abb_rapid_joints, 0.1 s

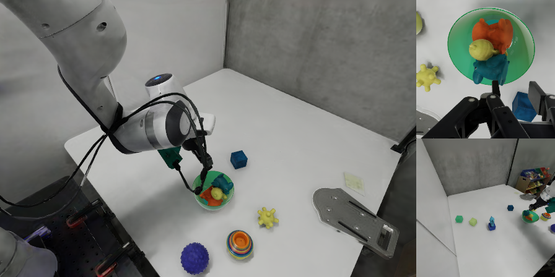R joints 2 20 -13 -139 -47 173 51, 538 -74 182, 27 -20 -94, 26 96 -14, 40. Camera 195 -399 750, 53 49 -69, 69 -72 2
MoveAbsJ [2.3,19.8,-12.8,-138.6,-46.6,172.8,51.4], vmax, fine, tool0;
g_MoveTo 39.6;

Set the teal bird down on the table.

MoveAbsJ [-6.0,23.4,-7.4,-135.7,-41.2,173.9,42.6], vmax, fine, tool0;
g_MoveTo 39.5;
